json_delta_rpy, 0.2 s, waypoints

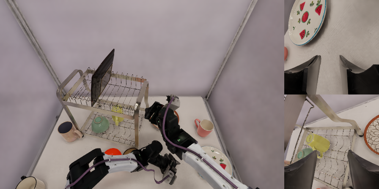R 385 -100 299, 95 20 -24, 5 -85 -52, 52. L 189 -234 69, -29 -88 -38, -63 47 -62, 30. Camera -51 -56 877, 69 1 -72, 1 -100 0

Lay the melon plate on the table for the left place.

{"right": {"position": {"x": -1.5, "y": 0.0, "z": -1.7}, "rotation": {"roll": -0.4, "pitch": 0.2, "yaw": 0.2}}, "left": {"position": {"x": -6.9, "y": -40.7, "z": -22.9}, "rotation": {"roll": 4.9, "pitch": -16.8, "yaw": -10.7}, "grip": 0.34}}
